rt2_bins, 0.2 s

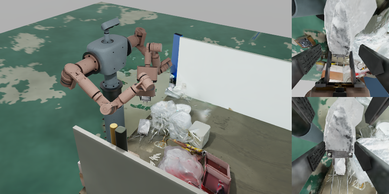R 345 -20 222, -23 45 -87, 89 45 0, 62. L 321 27 255, 14 -28 -95, 89 45 0, 82. Camera 1207 -1304 1294, -46 69 -56, 83 56 0

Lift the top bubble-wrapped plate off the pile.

0 128 128 128 128 128 128 129 130 123 114 126 130 130 0
